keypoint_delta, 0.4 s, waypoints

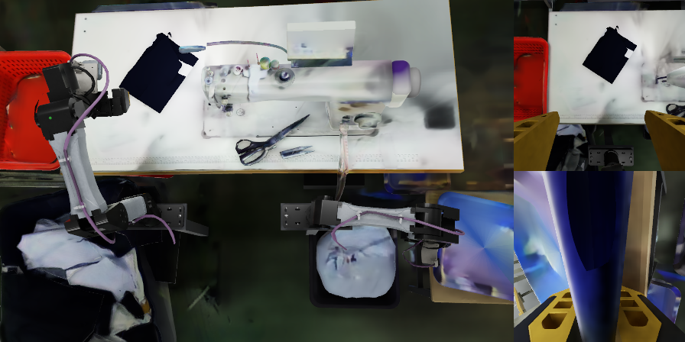R 494 1639 60, 62 77 -15, -76 63 11, 19. L -491 1055 400, -1 88 48, 100 1 1, 93. Camera 1679, -9 98 19, 100 9 0

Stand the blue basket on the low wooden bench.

R507501499526479498470525506 L500500500
